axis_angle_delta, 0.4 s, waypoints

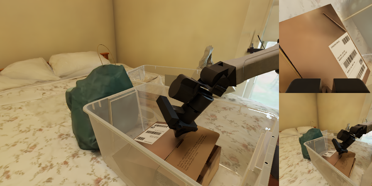R 331 373 83, 41 23 -88, 85 -45 28, 0. Camera 107 766 449, 67 -61 -42, -67 -74 0

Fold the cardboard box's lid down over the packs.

position: -0.7 -0.5 -1.3; rotation: -0.47 0.83 -0.30 1.9; gripper: 0.0
